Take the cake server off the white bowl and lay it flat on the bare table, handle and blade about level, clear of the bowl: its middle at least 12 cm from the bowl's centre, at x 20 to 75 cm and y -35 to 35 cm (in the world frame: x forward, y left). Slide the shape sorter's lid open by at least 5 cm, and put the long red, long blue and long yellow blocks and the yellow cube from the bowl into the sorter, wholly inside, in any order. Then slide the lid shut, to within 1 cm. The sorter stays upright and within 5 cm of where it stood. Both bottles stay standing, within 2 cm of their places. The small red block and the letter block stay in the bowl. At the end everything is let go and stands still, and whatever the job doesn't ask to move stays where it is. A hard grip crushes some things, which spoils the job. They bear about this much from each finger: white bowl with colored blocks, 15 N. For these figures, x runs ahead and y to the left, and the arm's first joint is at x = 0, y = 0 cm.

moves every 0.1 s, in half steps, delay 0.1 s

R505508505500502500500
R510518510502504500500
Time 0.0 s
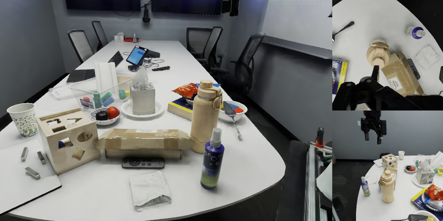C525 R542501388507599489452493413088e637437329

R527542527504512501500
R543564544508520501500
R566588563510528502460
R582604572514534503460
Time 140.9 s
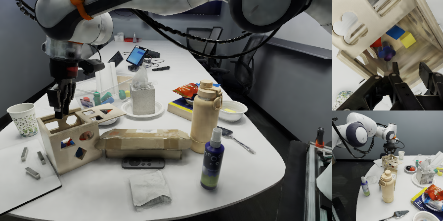C525 R422571385485598485504486401037e546489358

R587466545500530490530
R613460557500542488530
R636454568502552490528
R652452571502556490518
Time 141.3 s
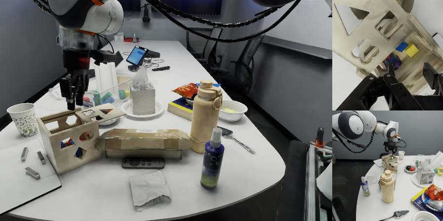C525 R433566391488598486492485402053e551478357

R662456568502560490509
R665460567502560490500
R663466566503562492500
R658468568503562494500
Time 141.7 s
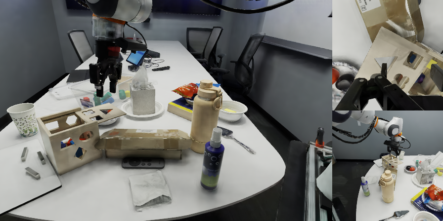C525 R456561403492599488464486408067e563461356

R654472569505562495500
R650472570505562495500
R645474573507564497500
R643474575507564497500
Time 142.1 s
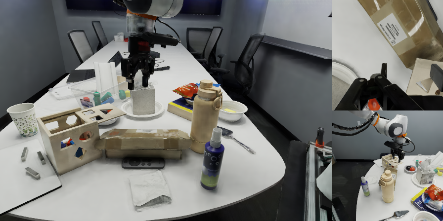C525 R481558413496599490439490422067e576450355

R640476577509566498500
R638476578509566498500
R635480582510568500500
R633480585510568500500
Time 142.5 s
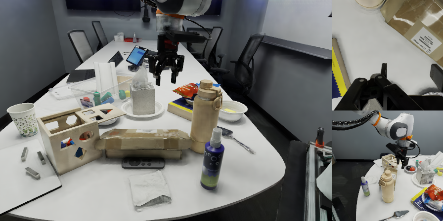C525 R505558424499600493418495444067e588443355

R632484589510568502500
R632486591512570502500
R631490595512570502500
R631494597514572501500
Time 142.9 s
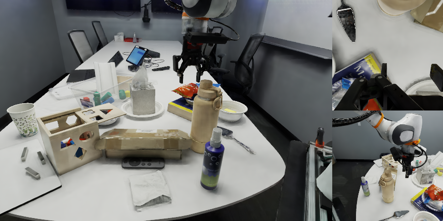C525 R528559434501600495404500472067e598439356

R628500599514574503500
R628506601514574501500
R625516604516574501500
R625524606518576501500
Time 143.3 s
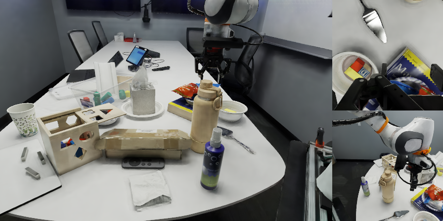C525 R550563444502600498400503506067e605438358

R621538608518576501500
R620552611518576499500
R604570609518572499500
R590584608518568499500
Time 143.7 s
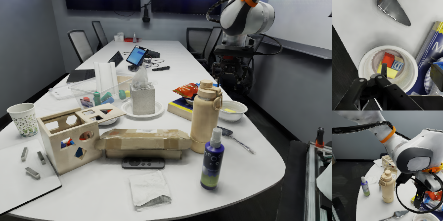C525 R570571453502600500408502540067e605439361

R565592597517558497500
R547596590515548495500
R524580580515536495500
R511562575515526497500
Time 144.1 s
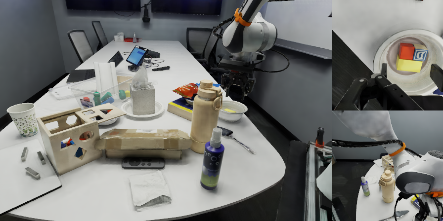C525 R582585458503600502421501562067e596444368

R499530573513518498500
R493506572512514500500
R491490572512510502500
R489484569512510502500
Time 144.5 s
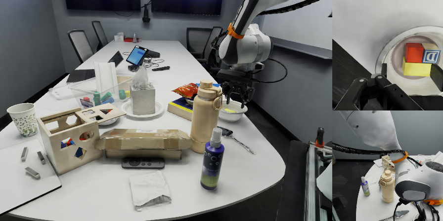C525 R583593459506600503425502566067e590448372

R490484567512508502500
R490484565512508502500
R490488557510506502500
R492492543508504501500
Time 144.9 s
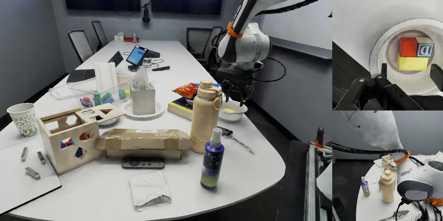C525 R583592463505600506426500568067e589448373

R493496527
R496500511
hold
hold
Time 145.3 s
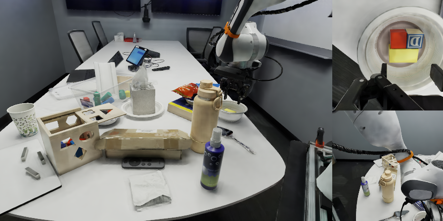C525 R582591468505600508427498569067e588450375

R501496496
R501496496
R501496496
R501496496
R501496496
R501496496
R501496496
R499496496
R501508496
R501518496498500500500
R500540498
R502560500
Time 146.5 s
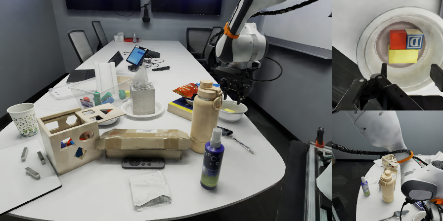C525 R582592467504600508428498569067e587450375

R506566503499496496500
R509566508499494496500
R506548509499494496500
R504532513499494496500
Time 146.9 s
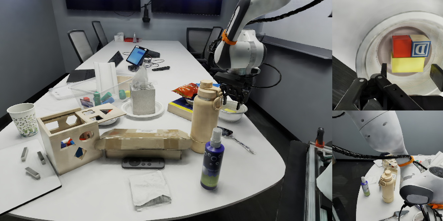C525 R582599466504600507429498570067e586453378

R501518514
R500512512
R500512510
R501512508
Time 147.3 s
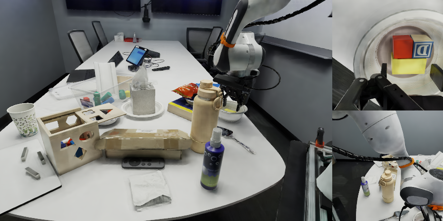C525 R582600467505600507428498570067e585455380

R501512508
R501510506
R500508502
hold
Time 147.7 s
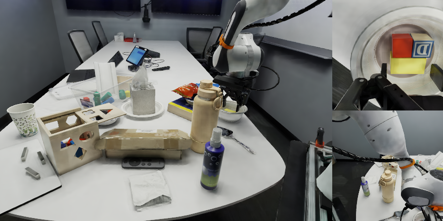C525 R583602468506600508427499568067e584456380

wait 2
R500496498
R500496498
R499496496
R499496496
R499496496
R499496496
R499496496
R498506498
R498514500
R500524500
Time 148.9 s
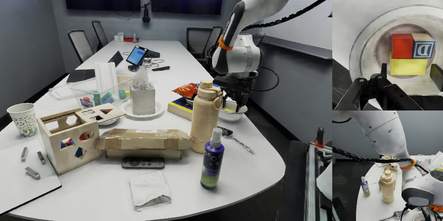C525 R582603468506600507427500568067e583456381

R504530503
R505528507
R506522509
R506518511
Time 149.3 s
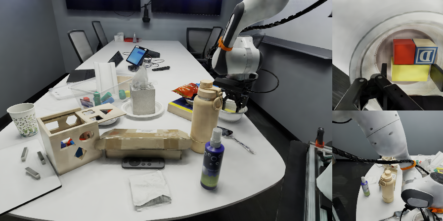C525 R582605467504600505427500568067e584457382

R506514513
R504512511505500497460
R506512511505500497460
R504512511505500497460
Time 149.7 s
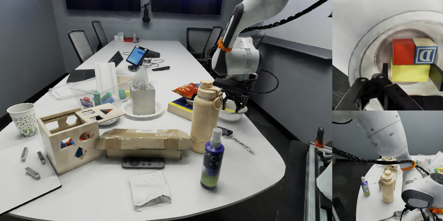C525 R582605467505600506427500568060e583457383

R505510507502500498460
R505510505502500498460
R503510505502500498460
R504510503
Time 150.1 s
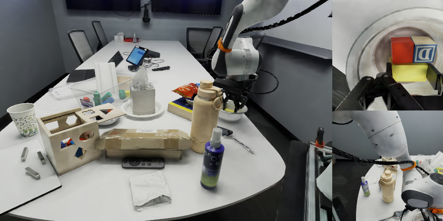C525 R582605468505600507427499568054e583458383

R504510501
R504510501
R504510501
R504510501
R504510501
R504510501
R504510501
R504510501
R504510499
R504510499
R504510499
R504510499
R504510499
R504510499
R504510499
R504510499
R504510499498500498514
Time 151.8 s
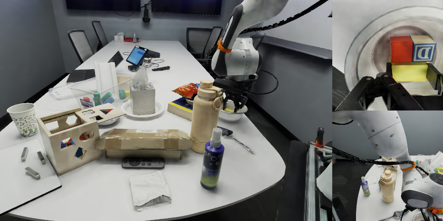C525 R582605468505600507427498568054e583458383

R504510499498500498509
R504510499498500498509
R502508500
hold
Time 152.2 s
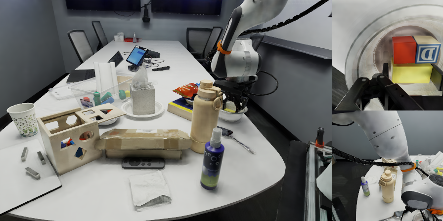C525 R583607468506600507427500568063e582459384

R496488501
R494484499
R496486497
R497488493
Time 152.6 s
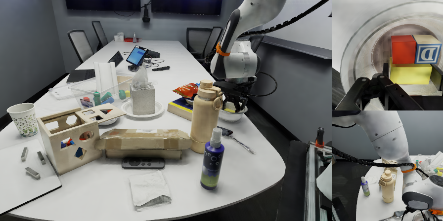C525 R583608469507599507426500568063e581460384

R499488492
R499490492
R500492490
R502496488
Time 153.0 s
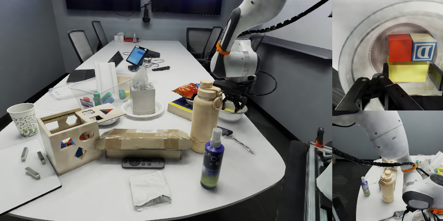C525 R582607470506600508427499568063e582460384

R504500489
R504500491
R503500494
hold
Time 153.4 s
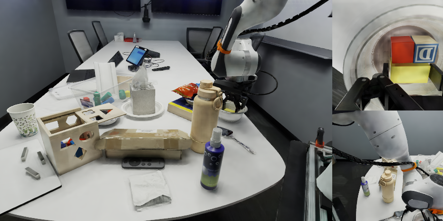C525 R582607468505600507427499568063e582459384

hold
hold
hold
R500500500500500500460
R500500500500500500460
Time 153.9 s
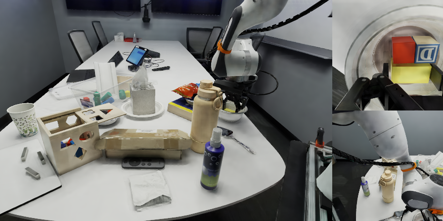C525 R583607468505600507427499568062e582459383

R500500500500500500460
R500500500500500500460
R500500500500500500460
R500500500500500500460
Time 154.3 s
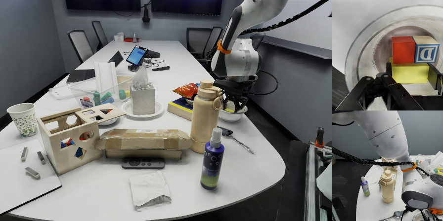C525 R583606468505600507427499568055e583459383

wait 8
R500488502
R500474502
R502454502
R500436502
R497426495500492500490
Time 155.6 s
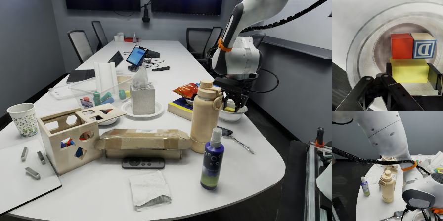C525 R583603469505600507427499569055e583457382

R494420491500486500490
R489410484498478500490
R483402481498472500490
R469392472498462502490
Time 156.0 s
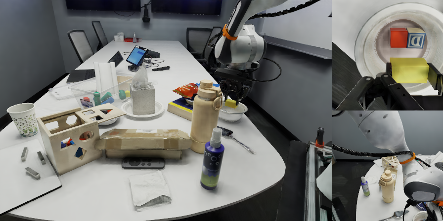C525 R582592469506600506423500563055e588451376

R456386463498456502490
R434386447496444501490
R418388436495436503490
R400398425493430503490
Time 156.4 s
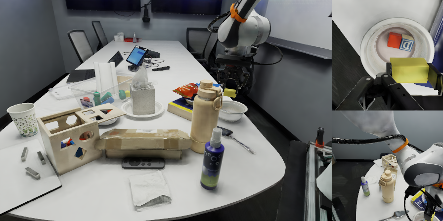C525 R575576464505600505411503545055e597443367

R390408421495426503490
R381424419495422503490
R372434420495420503490
R368446421495420503490
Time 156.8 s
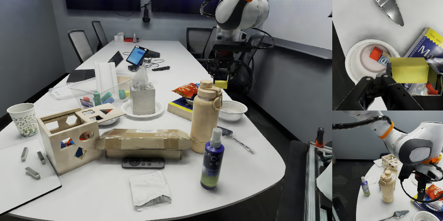C525 R559564451503600502401502511055e606438359

R365454426498420502490
R362460432498422502490
R355464437498422502490
R350472440498424502490
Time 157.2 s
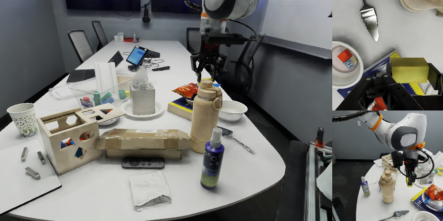C525 R539557437501600500404501473055e608437355

R344478441495424503490
R339488444495426503490
R335496447496426501490
R330504451498426502490
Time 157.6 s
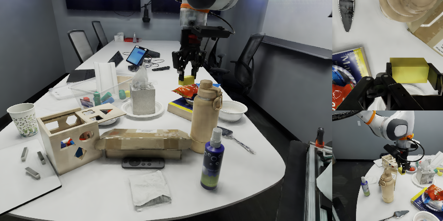C525 R519552424499600497420498440055e602438354

R326510450497426504490
R322514451495426503490
R322518451495426503490
R318522452495426505490
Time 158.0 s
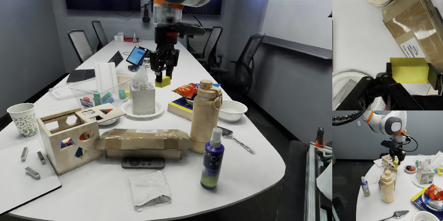C525 R497551413498600495447495415054e591441353

R316526452495426505490
R314530452495426505490
R314534452495428507490
R311538453495428507490
